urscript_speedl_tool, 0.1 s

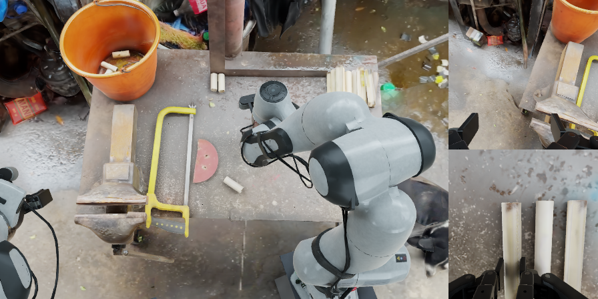R 121 1343 491, 0 100 0, 97 0 24, 23. L -449 975 216, -12 88 45, 95 -3 31, 90. Camera 1372, 0 95 32, 100 0 0

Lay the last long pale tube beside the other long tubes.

speedl(in_tool([0.000, 0.000, 0.000, 0.00, 0.00, 0.00]), a=5) # right
rq_move(255) # right
speedl(in_tool([0.000, 0.000, 0.000, 0.00, 0.00, 0.00]), a=5) # left
rq_move(0) # left
